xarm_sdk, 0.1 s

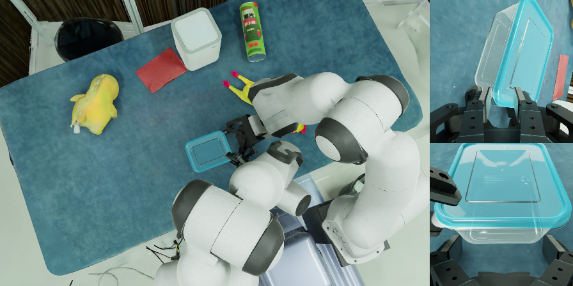R 366 44 14, -1 81 -59, 100 1 0, 82. L 309 45 71, 69 34 -64, 58 29 77, 26. Camera 82 196 1449, 21 -8 -97, -35 -94 0
right.set_servo_cartesian([366.1, 43.6, 14.2, -179.7, -53.8, 90.6])
right.set_gripper_position(820)
left.set_servo_cartesian([309.2, 45.5, 70.5, 129.9, 0.0, 116.4])
left.set_gripper_position(258)

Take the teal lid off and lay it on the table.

right.set_servo_cartesian([366.3, 43.6, 14.3, -179.7, -53.8, 90.5])
right.set_gripper_position(720)
left.set_servo_cartesian([308.4, 46.0, 79.5, 130.2, 0.0, 116.4])
left.set_gripper_position(259)
